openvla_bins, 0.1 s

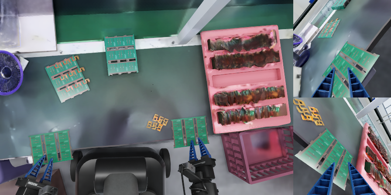R 192 174 838, -6 -84 54, 66 -44 -61, 28. L -354 224 768, 19 -83 52, 60 52 61, 25. Camera 862, 11 -5 -99

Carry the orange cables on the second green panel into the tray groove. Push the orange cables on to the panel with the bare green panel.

129 132 129 136 137 120 64 128 132 129 134 123 139 62
